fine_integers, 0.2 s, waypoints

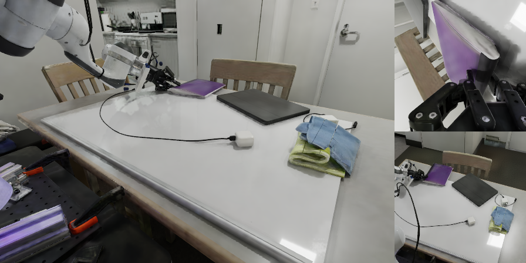R 792 256 30, 61 -63 -48, -8 56 -83, 28. Camera 43 -451 312, 70 55 -46, 61 -79 -1
79244,25643,3020,-5060,22677,-11674,2815

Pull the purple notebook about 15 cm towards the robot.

78759,25437,3094,-4902,22702,-11646,1
